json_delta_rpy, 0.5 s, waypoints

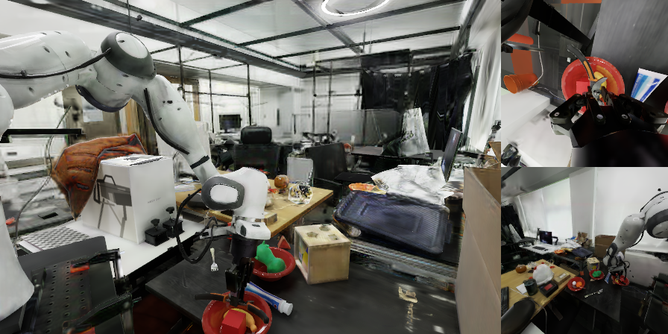R 459 -85 73, -31 -16 -94, 82 46 -35, 27. Camera 163 -560 547, 58 79 -21, 80 -60 -2

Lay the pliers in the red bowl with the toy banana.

{"arm": {"position": {"x": 7.6, "y": -4.0, "z": -12.7}, "rotation": {"roll": -1.0, "pitch": -1.1, "yaw": -1.0}, "grip": 0.50}}
